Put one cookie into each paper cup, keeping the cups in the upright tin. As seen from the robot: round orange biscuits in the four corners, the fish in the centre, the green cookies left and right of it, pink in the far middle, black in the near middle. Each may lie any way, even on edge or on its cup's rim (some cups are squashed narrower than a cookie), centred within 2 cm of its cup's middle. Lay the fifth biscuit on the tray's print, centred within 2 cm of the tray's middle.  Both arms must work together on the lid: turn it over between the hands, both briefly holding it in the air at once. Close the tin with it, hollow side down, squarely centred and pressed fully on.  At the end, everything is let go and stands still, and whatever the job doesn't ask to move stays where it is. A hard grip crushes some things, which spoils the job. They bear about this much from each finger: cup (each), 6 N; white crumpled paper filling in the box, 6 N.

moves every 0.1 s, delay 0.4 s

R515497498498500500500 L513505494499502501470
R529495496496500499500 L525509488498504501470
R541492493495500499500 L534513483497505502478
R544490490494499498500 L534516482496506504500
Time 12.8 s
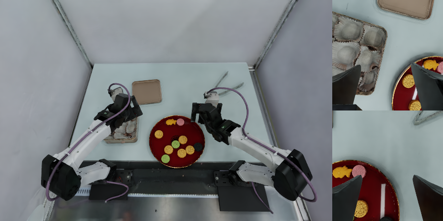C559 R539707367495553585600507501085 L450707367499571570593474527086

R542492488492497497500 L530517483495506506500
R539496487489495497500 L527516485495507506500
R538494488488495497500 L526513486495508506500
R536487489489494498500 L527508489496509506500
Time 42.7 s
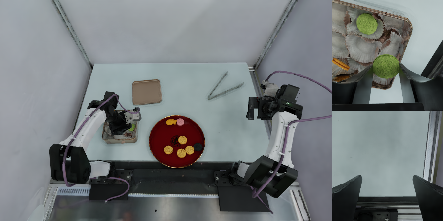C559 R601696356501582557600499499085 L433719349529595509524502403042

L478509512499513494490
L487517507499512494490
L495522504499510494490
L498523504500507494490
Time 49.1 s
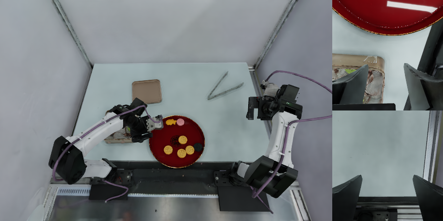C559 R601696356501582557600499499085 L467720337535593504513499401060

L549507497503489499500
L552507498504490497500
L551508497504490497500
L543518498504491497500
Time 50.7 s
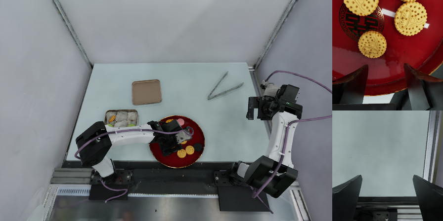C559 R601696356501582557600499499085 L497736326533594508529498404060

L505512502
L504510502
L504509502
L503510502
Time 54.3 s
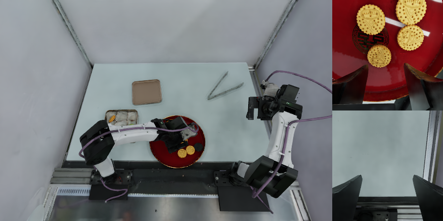C559 R601696356501582557600499499085 L504733331536593511531499405060

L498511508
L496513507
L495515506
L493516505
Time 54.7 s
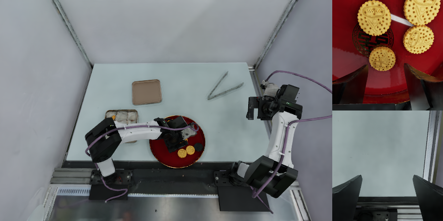C559 R601696356501582557600499499085 L503736332533594510533499405060

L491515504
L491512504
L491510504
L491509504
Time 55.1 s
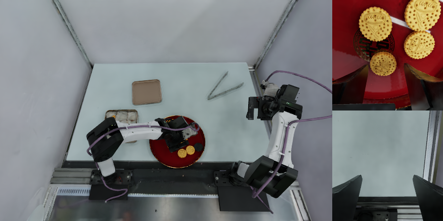C559 R601696356501582557600499499085 L505738333535593511533499405060

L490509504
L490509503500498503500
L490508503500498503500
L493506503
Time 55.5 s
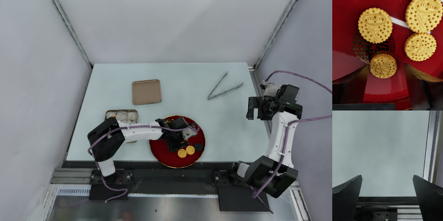C559 R601696356501582557600499499085 L505739333535593511533499405060

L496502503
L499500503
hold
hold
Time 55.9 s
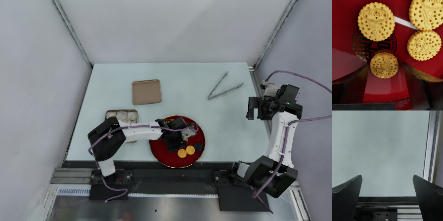C559 R601696356501582557600499499085 L503741333533594511534499406060

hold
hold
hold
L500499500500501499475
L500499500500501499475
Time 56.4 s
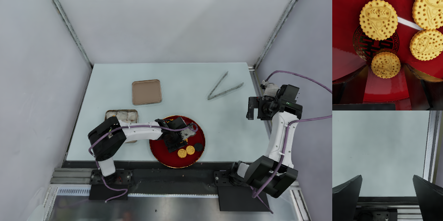C559 R601696356501582557600499499085 L503741333533594511534499406060

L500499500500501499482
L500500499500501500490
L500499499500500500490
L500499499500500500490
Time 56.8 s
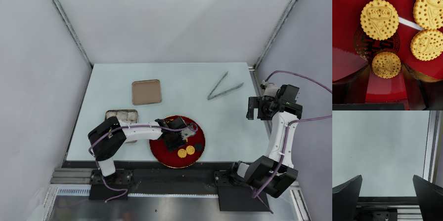C559 R601696356501582557600499499085 L503741334533594512534500406046

L499477500
L497454501501501500490
L483442511502501500490
L473434523505501499490
L460450528505501500490
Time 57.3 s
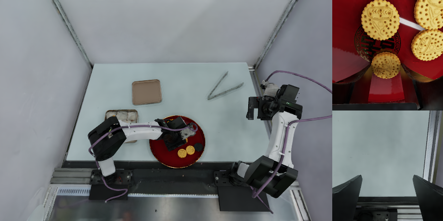C559 R601696356501582557600499499085 L502741334533594512534500406046

L454471526503502503490
L456486521502504505490
L470493511500505504490
L471494510501506503490
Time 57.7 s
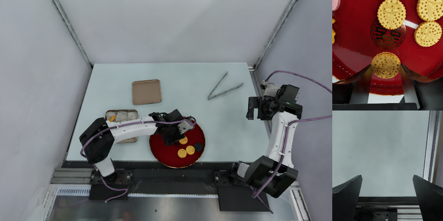C559 R601696356501582557600499499085 L497725340534592516536503407046

L470492511501506502490
L464491516502506501490
L473491511501504500490
L474491511501505500490
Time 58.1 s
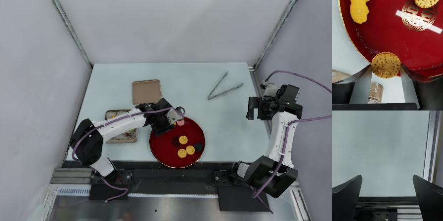C559 R601696356501582557600499499085 L486723348530593519535508407046

L474492511501506500490
L467492515501506500490
L473492511501505500490
L475492511501506500490
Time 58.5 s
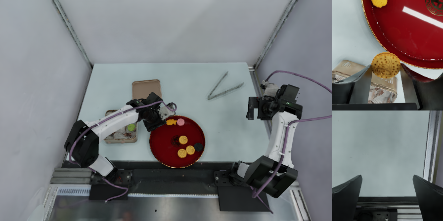C559 R601696356501582557600499499085 L476721355529593523534512407046

L476492511501507500490
L470491516501506499490
L477491513501504499490
L479491514501505499490
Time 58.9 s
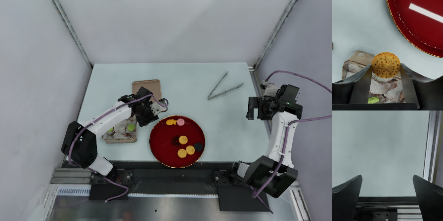C559 R601696356501582557600499499085 L466720362527593525533516407046

L481490517502507498490
L475490522502506498490
L475504522502505498490
L485518516501505498490
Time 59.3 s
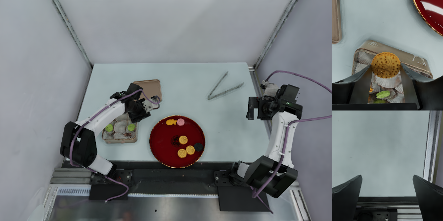C559 R601696356501582557600499499085 L455720367525593526532517407046

L495525510500506497490
L500526507500505497490
L501519507500504497490
L504515506501503496490
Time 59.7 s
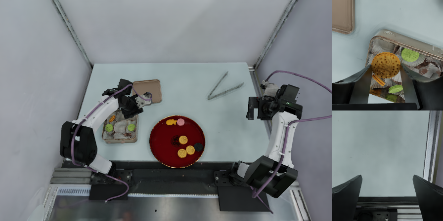C559 R601696356501582557600499499085 L445721373524593528529521407046

L506513504501503496490
L507513501500502496490
L507513501499502496490
L507512501499501496490
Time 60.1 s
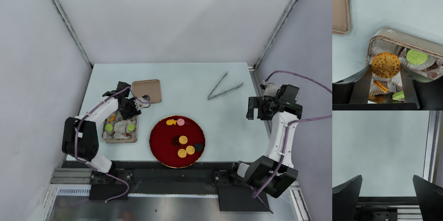C559 R601696356501582557600499499085 L444727375525593528527521406046

L506512501499501496490
L506512500499501497490
L506509500499501497490
L506506500499501497490
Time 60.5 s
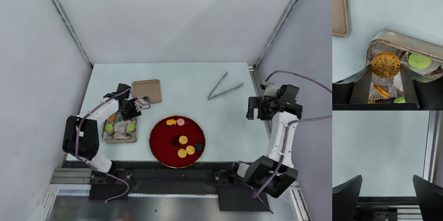C559 R601696356501582557600499499085 L444730375525593528526521406046

L506504499499501497490
L506503499499501497490
L505504498498501497490
L505503498498501497490
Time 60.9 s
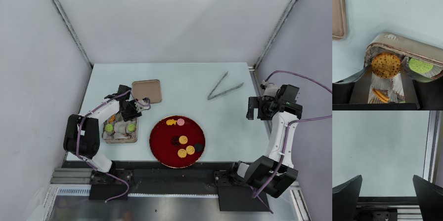C559 R601696356501582557600499499085 L444732376525592529526522406046

L504502498498501498490
L503501499
hold
hold
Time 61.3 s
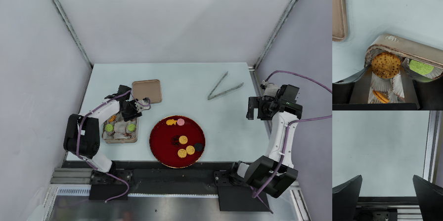C559 R601696356501582557600499499085 L445733376527592528526521406046

hold
hold
hold
L500497500500500500514
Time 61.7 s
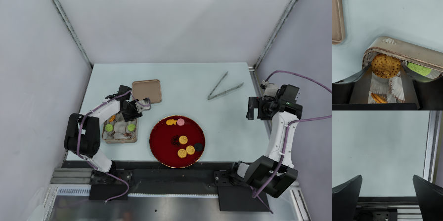C559 R601696356501582557600499499085 L445734375528592527526520405046

L500496500500500500512
L503475499500500500510
L507453497
L519449492500501499500
L529453485
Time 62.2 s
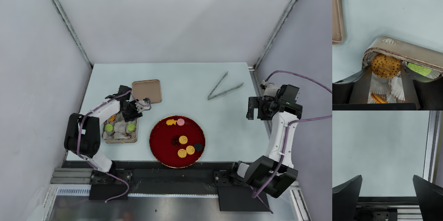C559 R601696356501582557600499499085 L445734375528592526526519405057

L534468476498500500500
L536484472496499501500
L534492475496497501500
L533495478498495501500
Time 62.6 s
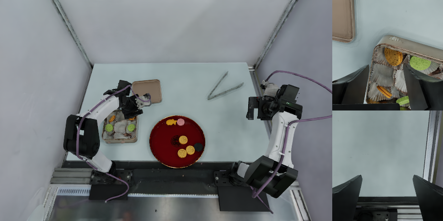C559 R601696356501582557600499499085 L451721375531591527523520405057

L534496480499495501500
L535497482499495501500
L535497483499495501500
L537498485499495501500
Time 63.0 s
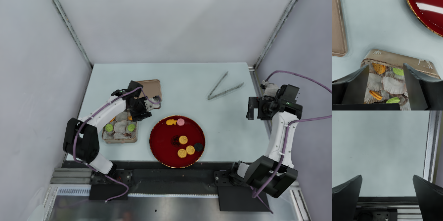C559 R601696356501582557600499499085 L464720366532592521520515403057

L538499486499495501500
L538500486500495501500
L538500486500495501500
L539499487500495500500
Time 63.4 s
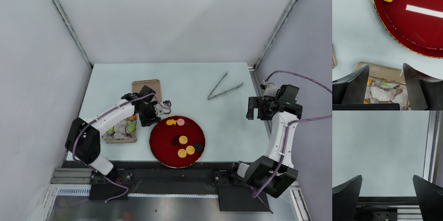C559 R601696356501582557600499499085 L475721360533593517518512402057

L540498488501495500500
L541498488501495499500
L542498487501495499500
L542498487500495499500
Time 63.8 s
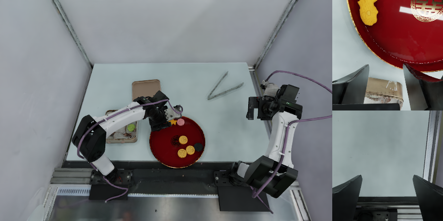C559 R601696356501582557600499499085 L487722353532594513517508402057

L542498488500495499500
L542499487500496499500
L540499486500496500500
L540500484500496500500
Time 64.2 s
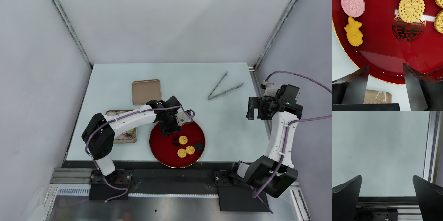C559 R601696356501582557600499499085 L500723347533594510516505401057

L540500483500496501500
L539500484500496501500
L538501484500496501500
L538503484501496501500
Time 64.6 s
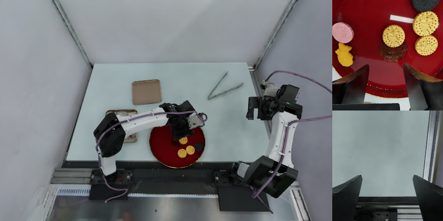C559 R601696356501582557600499499085 L514724341534594507516502401057

L536503484501496501500
L530513487501496501500
L522519491501496501500
L514522495502496501500
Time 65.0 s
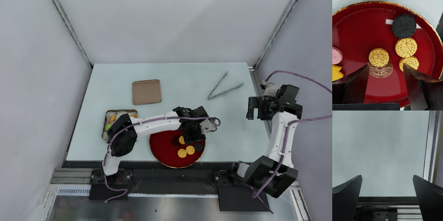C559 R601696356501582557600499499085 L527725335535594505515499401057

L514520499503496500500
L515513501504497498500
L512511502504497497500
L510509503504497497500
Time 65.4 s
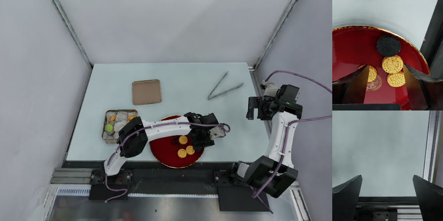C559 R601696356501582557600499499085 L534732330532595502515497401057

L507509504504497498500
L504511503503497499500
L502513503503498500500
L500514502503498501500
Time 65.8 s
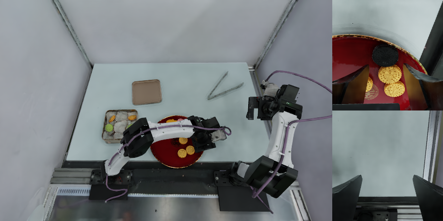C559 R601696356501582557600499499085 L537735330534594503516497401057

L501513502503498501500
L501510502503498500500
L501507502503498500500
L500505502503498500500
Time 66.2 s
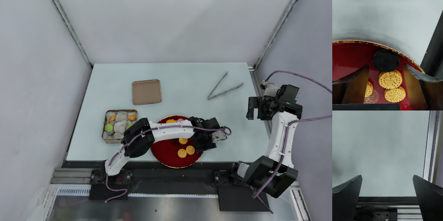C559 R601696356501582557600499499085 L538738330534594503516497401057

L501503502503498500500
L501503502503498500500
L500503502503498500500
L500502502503498500500
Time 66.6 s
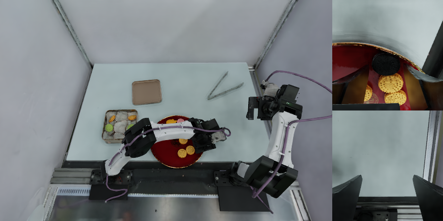C559 R601696356501582557600499499085 L538740330534594503516497401057

L500501501503498501500
hold
L501498501
L501498501
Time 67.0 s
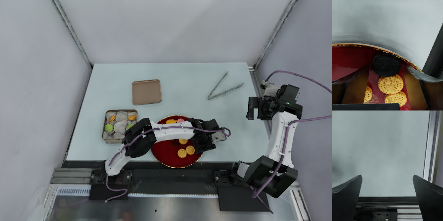C559 R601696356501582557600499499085 L538741330534594504517498401057

L501498502
L501498501
L501498501
L501498501
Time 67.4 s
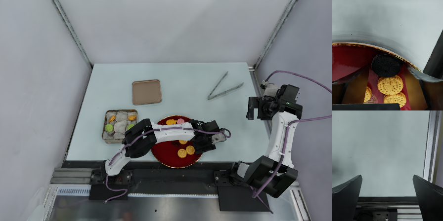C559 R601696356501582557600499499085 L538741330534594506518500402057

L501498501
L501498501
L501498501
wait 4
L499501499499501500477
